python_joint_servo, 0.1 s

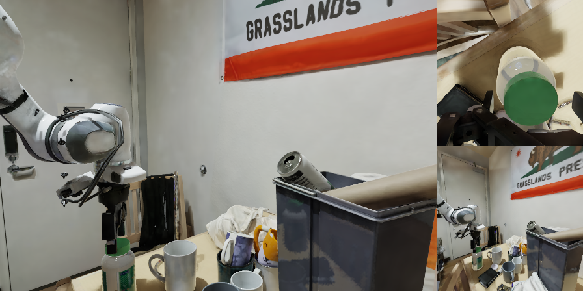R joints 6 -1 19 -139 0 138 54, 436 204 158, 0 0 -100, 50 86 0, 87. Camera 232 -450 480, 63 77 -11, 78 -63 0
arm.servo_j([0.102, -0.022, 0.333, -2.430, 0.004, 2.402, 0.942])
arm.gripper.move(0.087)

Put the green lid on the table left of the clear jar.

arm.servo_j([0.099, -0.035, 0.332, -2.445, 0.005, 2.415, 0.937])
arm.gripper.move(0.088)
